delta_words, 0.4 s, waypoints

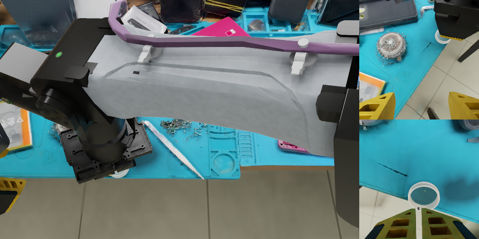R -97 500 182, -5 100 -1, 93 5 37, 1. L -220 443 157, 57 71 42, 58 1 -81, 46. Camera 537, 0 89 46, 100 0 0

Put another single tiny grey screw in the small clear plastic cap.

R left 2 up 4 away 5 tipaway 2 ccw 1 close 1 L up 1 away 1 tipaway 0 close 1
